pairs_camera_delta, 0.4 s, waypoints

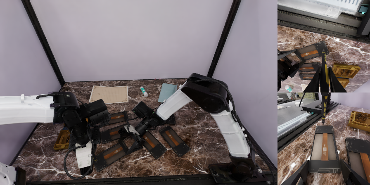R -68 254 654, -71 70 -6, -56 -52 65, 73. L -184 224 538, 4 76 65, -97 19 -17, 15. Camera 622, -1 -78 -63

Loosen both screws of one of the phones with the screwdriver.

R: grip=-11 | L: position x=+0 y=-3 z=-3 rotation rx=-0.5 ry=-0.4 rz=+0.3 grip=-15
